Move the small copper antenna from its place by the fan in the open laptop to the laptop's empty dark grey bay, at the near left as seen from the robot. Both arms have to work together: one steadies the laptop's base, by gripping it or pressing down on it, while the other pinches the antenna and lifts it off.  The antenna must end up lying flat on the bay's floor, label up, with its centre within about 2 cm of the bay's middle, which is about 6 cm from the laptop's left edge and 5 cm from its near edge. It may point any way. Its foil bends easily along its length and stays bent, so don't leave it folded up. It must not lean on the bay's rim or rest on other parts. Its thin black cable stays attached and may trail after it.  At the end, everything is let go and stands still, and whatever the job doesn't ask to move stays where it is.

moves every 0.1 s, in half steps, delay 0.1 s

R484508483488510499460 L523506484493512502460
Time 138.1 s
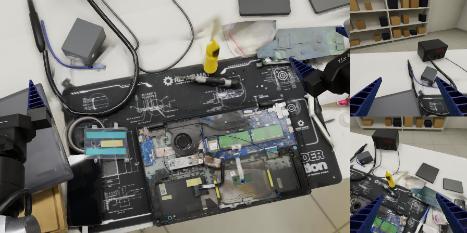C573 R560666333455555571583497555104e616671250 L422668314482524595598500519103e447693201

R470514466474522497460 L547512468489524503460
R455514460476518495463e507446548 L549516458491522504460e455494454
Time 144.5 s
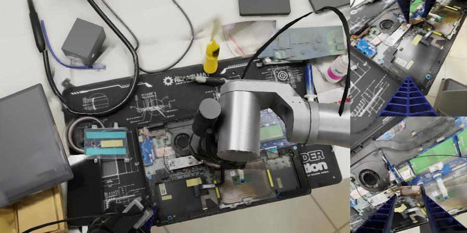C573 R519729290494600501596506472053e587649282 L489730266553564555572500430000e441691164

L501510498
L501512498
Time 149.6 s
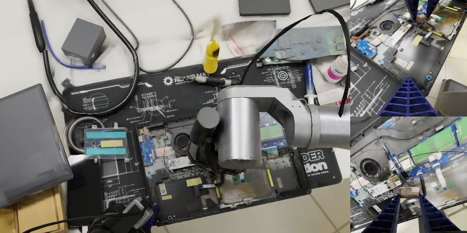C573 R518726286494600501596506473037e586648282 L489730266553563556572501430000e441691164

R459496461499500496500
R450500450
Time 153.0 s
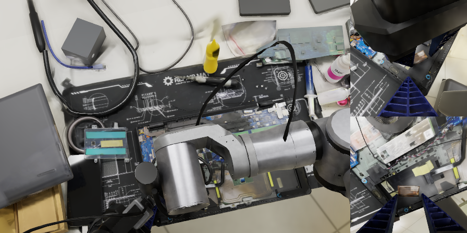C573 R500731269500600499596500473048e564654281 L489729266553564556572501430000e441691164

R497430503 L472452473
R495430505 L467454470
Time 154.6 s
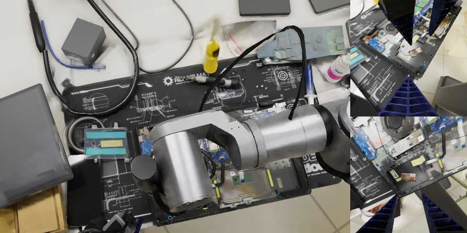C573 R500716269500600500596500473048e564645284 L482719259553564556572501430000e435685158

hold
hold
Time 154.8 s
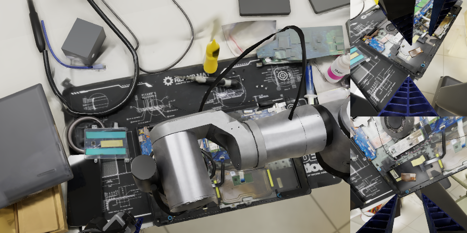C573 R500716269500600500596500473048e564645284 L482719259553564556572501430000e435685158

done
